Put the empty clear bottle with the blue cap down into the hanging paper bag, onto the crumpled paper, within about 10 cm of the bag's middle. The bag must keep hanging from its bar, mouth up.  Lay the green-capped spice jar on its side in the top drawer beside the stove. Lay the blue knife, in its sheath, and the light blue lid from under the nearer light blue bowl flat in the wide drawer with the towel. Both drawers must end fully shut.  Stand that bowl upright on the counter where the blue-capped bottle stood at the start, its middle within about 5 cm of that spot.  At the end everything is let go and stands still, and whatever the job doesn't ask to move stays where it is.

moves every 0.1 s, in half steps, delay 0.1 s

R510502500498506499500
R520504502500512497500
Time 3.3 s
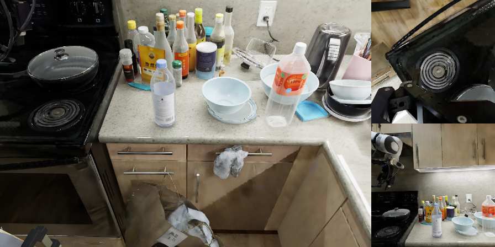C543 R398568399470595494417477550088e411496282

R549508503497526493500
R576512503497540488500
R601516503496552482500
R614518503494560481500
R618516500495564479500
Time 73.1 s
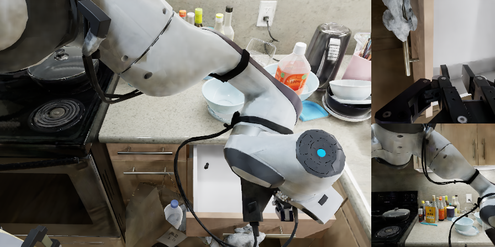C543 R563650341512593535502465594025e457524321

R477494484
R478494487
R478494487
R478492489
R480492490
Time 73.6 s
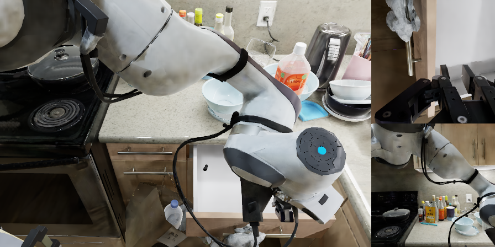C543 R562650340511594533502466594025e456524321

R485492497
R490494500
R494498501
hold
hold
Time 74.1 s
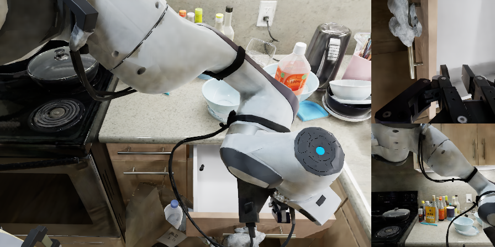C543 R559648339510594534502466594025e455522320

R503502500
R504502501
R504502501
R504502501
R504502501
R504502501
R504502501
R493498510500502500500
R484494518499504502500
R457484546496506502500
R431476566496510502500
R406466587496512502500
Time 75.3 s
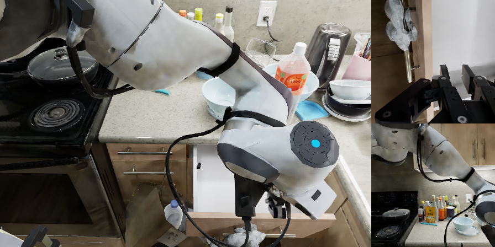C543 R557648343509594533504467594025e452521321

R391458594496514502500
R383454596496516502505
R382452593496516502505
R383452588496516502507
R386452588496516502500
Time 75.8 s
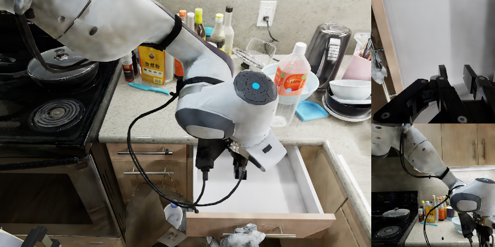C543 R538641363508596528513471595029e438514323

R387452586498516503500
R388454587499516502500
R390454589499518502500
R392456590499518502500
R394458594499516502505
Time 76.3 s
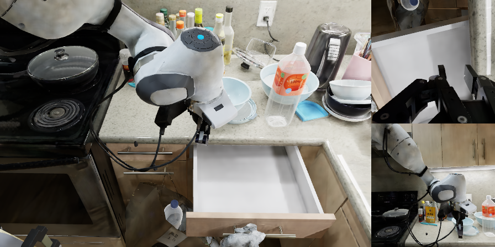C543 R517634383508597523522476595031e424509320

R399460597499516504505
R407468606499514504505
R416472614498514506500
R432480626498512506500
R448492635497512505500
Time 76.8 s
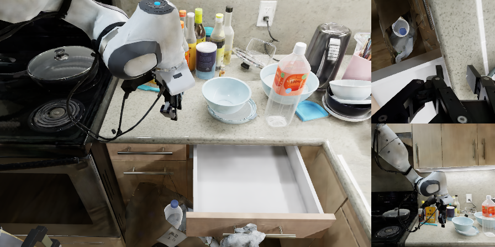C543 R496627403506598521531478592037e415509320

R464510644495510504500
R474526653495510504500
R484540660497508505500
R493550665495508507500
R499556666497506508500
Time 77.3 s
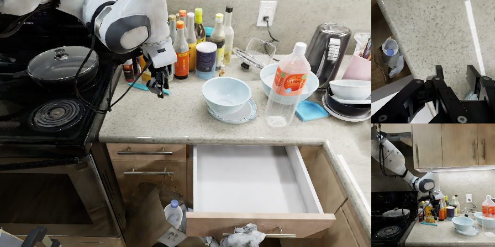C543 R487626428504598519537481591037e411519332

R501560670499506509500
R500570669499504509500
R497582665499504509500
R499594646500502507500
R501604629501502506500
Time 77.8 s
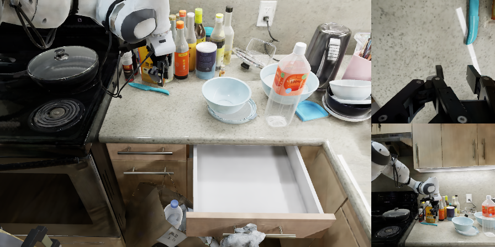C543 R485634454502599517541484590037e416539348

R503600603503500507500
R501592584503500507500
R501570564504500508500
R498550550504500508500
R496530537504498508500
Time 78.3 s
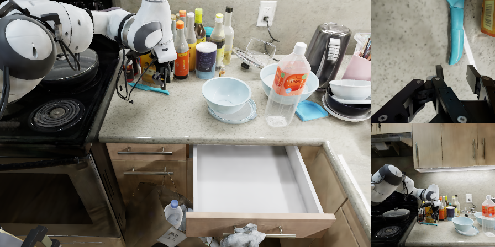C543 R486649467502599515542485589037e425560356

R493518527504498508500
R492512521506500509500
R490510517506500509500
R491510513506500509500
R489512512504500508500
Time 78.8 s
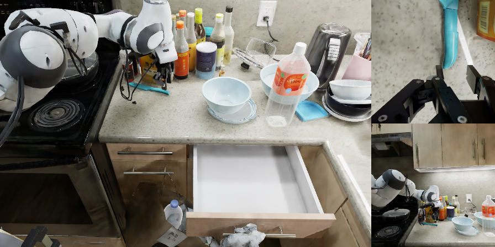C543 R486651470502599516542485590037e428564356

R494512508503500507500
R497510505
R499506504
hold
hold
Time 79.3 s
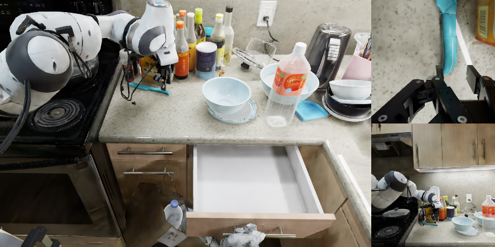C543 R485652471499598517543485589037e429566356

hold
hold
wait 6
R500512497
R500524497500502500500
R501538498
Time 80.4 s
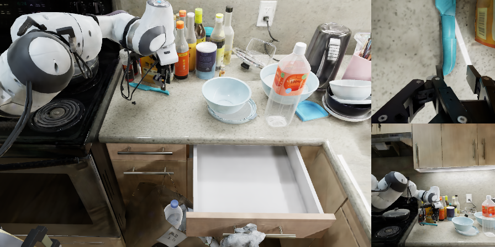C543 R485653472499598517542485589037e430567356

R500546500500506500500
R502540504
R504530508504504498500
R505518513506504499500
R505512513506502499500
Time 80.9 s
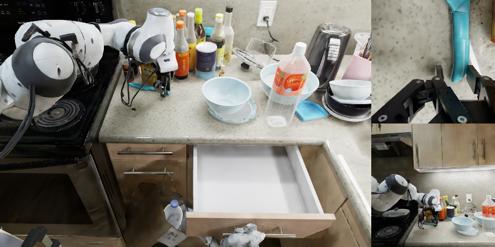C543 R485660470498599515544487589037e430570356

R503512512
R503512512
R505510513
R505510513
R505510511504502498463
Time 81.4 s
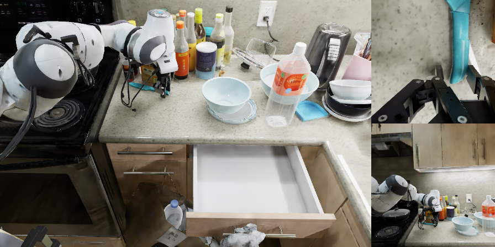C543 R485660470498599516544487589037e430571356

R505510511504502498463
R505510511504502498465
R504506508504504498475
R504504508504504498478
R504506508504504498478
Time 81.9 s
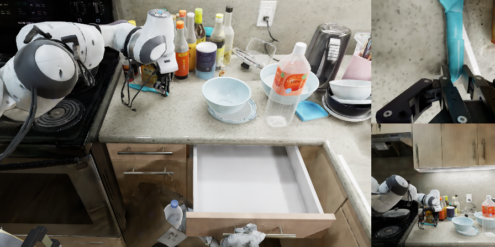C543 R484660470498599515543487589022e430571356

R504506508504502498478
R504506508
R504506508
R504506508
R504506508
R503496502
R503488500
R502466494
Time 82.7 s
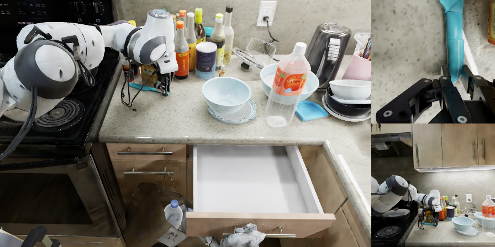C543 R485660471499599517544485589022e430571356

R501446488
R499434484
R495428479
R491438479
R490452476
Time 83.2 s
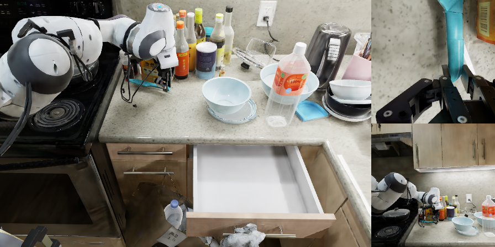C543 R486653472501598519545483588022e429567356

R490468476
R493478475
R493482475
R493482478
R492480480
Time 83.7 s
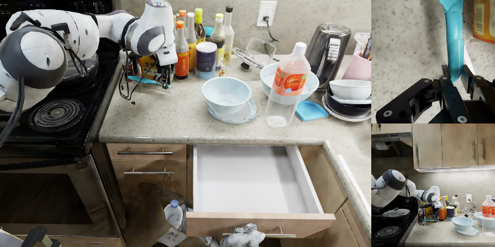C543 R486651471500598519545483588022e427564356

R493482483
R493486485
R497494490
R502500494
R504504498
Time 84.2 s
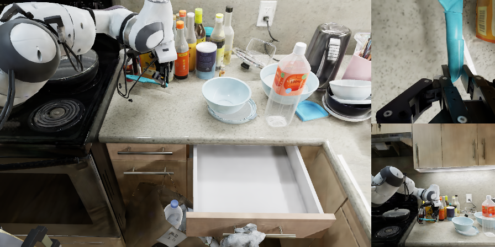C543 R485648469499598518544485588022e425561356

R504506501
R502504504
R502502504
R502502504
R502502504
R502502504
R502502504
R502502504
R501496491
R500490480
R499472443
R498452410
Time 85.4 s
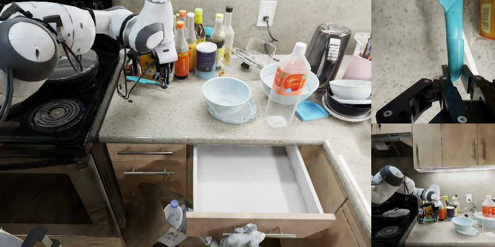C543 R486649467500599516544485589022e423557355

R496436374502496501490
R492428349502492504490
R505444339503474507490
R519462336501460508490
R534486350500446507490
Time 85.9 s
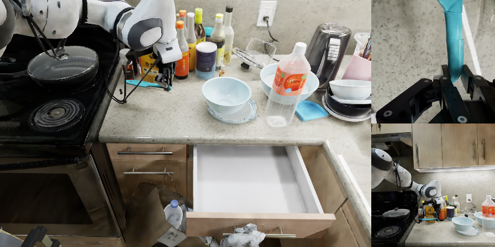C543 R490639449501599516536485592022e416542350

R548498367499436504490
R554504386500432503490
R558504399502430504490
R556504405502428504490
R555502409501428506490
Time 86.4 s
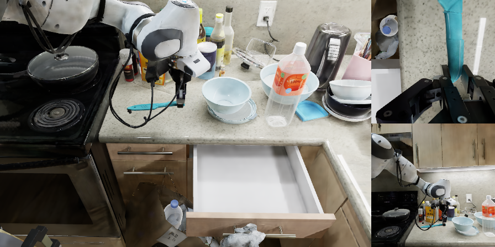C543 R502640426494599511495489599022e421532344

R554500411501428506490
R556500412501428506490
R557500413501428506490
R560500413501428506490
R560500413501428506490
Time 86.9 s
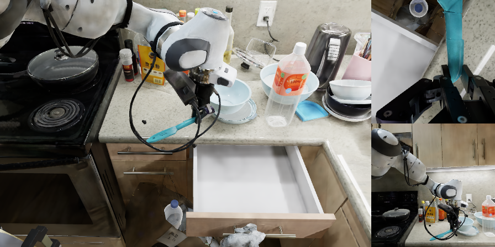C543 R515643408490599504451491587022e431531341

R560500415502428504490
R566526424502434504490
R572550434502440504490
R569588456500458503490
R571620477500474500490
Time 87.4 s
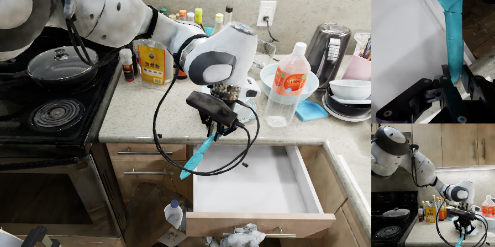C543 R527647391487599498420490559022e440532339

R567644496500486497490
R563656511502494497490
R552652517
R543640519
R535620520505500496490
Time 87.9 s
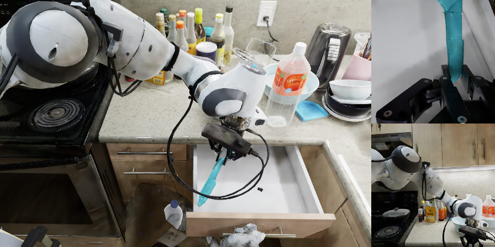C543 R535672387486599495415490552022e450547343

R529604521505500496490
R525580520507500497490
R523562519507502497490
R522540518507502497490
R520524517507502497490
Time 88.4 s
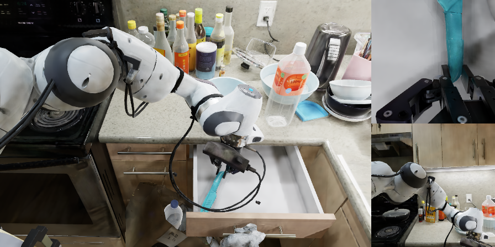C543 R536689388486599494414491551022e454560346

R518514516510504497490
R517510514508504499490
R516508512508504499516
R516508512507502497516
R515508510507502497516
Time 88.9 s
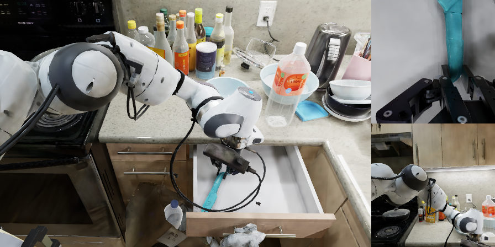C543 R537690388487599494414491551028e455562346

R515508510507502497509
R511508508506502499500
R509508504
R506504502
hold
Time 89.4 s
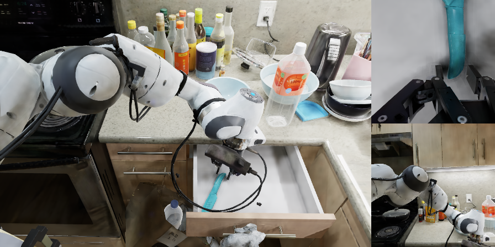C543 R539691389487599497415490551038e456563345

hold
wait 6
R498486499
R498472499
R498434499
R497396498500502500500
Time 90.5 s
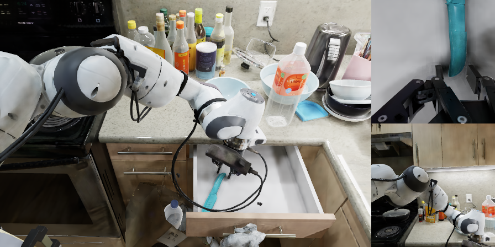C543 R539691390488599498415490551038e456562345

R493360500502512497500
R484338498504522498500
R475328497507534497500
R468328497510542497500
R464334499512548497500
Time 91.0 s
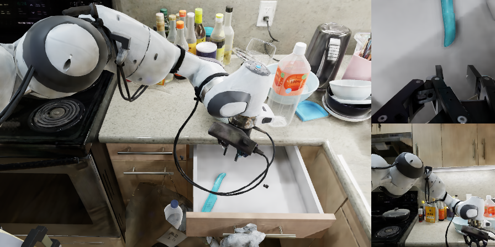C543 R544667394494600503419493558038e451550344

R462340502514552498500
R461354514516560499500
R463366525516566499500
R465398539515570503500
R468426551514572508500
